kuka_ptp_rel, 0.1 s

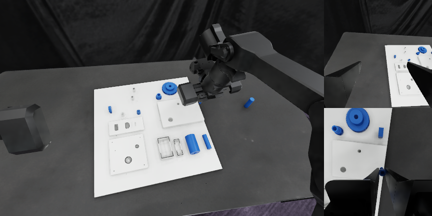R joints 9 123 108 -63 0 0, 461 -182 88, 21 3 -98, 15 -99 0, 9. L joints 0 69 74 -44 1 -1, 348 246 280, 77 -2 -64, -1 -100 2, 86. Camera 171 22 537, 51 -12 -85, -18 -98 4

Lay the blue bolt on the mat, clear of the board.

R: PTP_REL {A1 -1.79, A2 -3.32, A3 -5.34, A4 2.06, A5 0.01, A6 0.03}
R: GRIP(2.7)
